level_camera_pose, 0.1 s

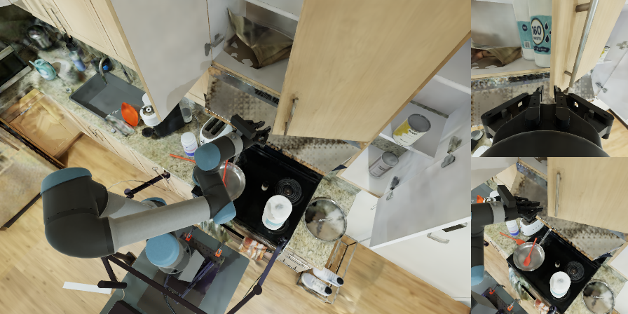R 104 795 535, 68 37 63, 68 0 -73, 24. Camera 1825, 0 89 46, 100 0 0
R526699384568537563568500427024

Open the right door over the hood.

R525698390573537557562500421024
